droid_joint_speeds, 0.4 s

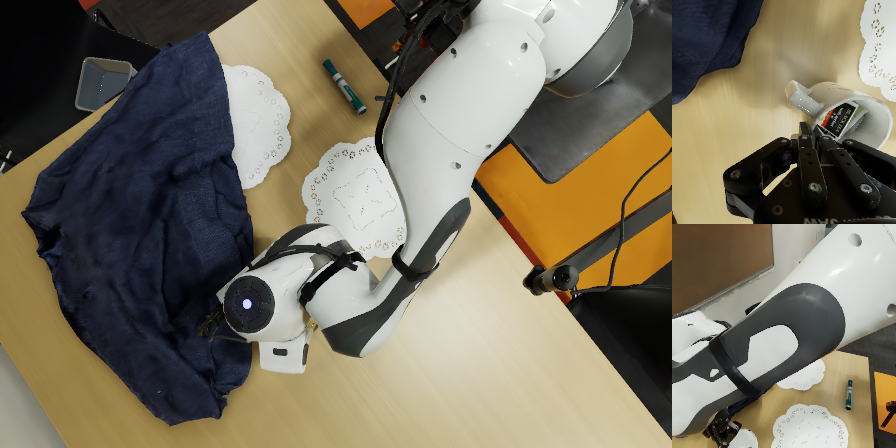R joints 24 57 -14 -73 27 121 -93, 687 217 96, -13 18 -98, -99 -5 13, 7. Camera 655 226 1129, -9 -11 -99, -79 62 0

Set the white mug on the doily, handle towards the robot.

[-0.01, -0.01, 0.01, -0.02, 0.01, 0.01, -0.02, 1.00]
